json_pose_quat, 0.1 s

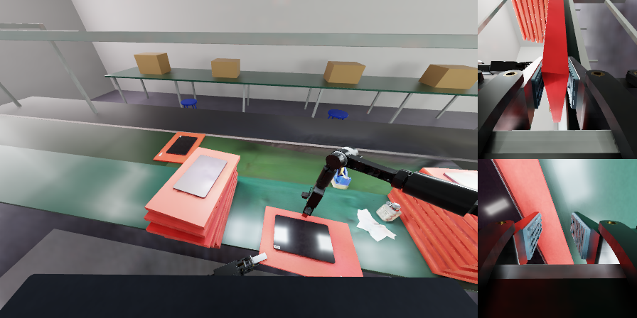R 527 -339 50, 1 1 -100, 84 -55 0, 34. L 330 -100 11, 35 -94 0, 0 0 -100, 21. Base. Camera 108 2 761, 76 0 -65, 1 -100 0
{"right": {"position": [0.527, -0.339, 0.050], "rotation": [0.000, -0.880, -0.474, -0.006], "gripper": 0.034}, "left": {"position": [0.330, -0.100, 0.011], "rotation": [0.127, -0.128, 0.695, -0.696], "gripper": 0.021}, "base": [0.000, 0.000, 0.000]}

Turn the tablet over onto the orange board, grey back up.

{"right": {"position": [0.527, -0.333, 0.051], "rotation": [-0.001, -0.859, -0.512, -0.004], "gripper": 0.036}, "left": {"gripper": 0.000}}
